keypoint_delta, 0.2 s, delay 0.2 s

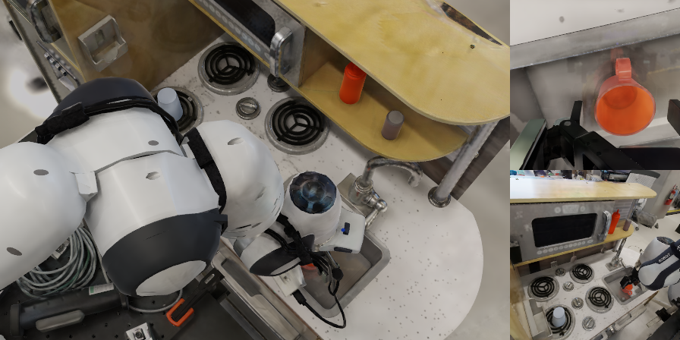R 106 1177 375, 5 100 4, -54 -1 84, 80. Camera 1155, 0 90 43, 100 0 0

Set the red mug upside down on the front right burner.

R502512503501500505506500497
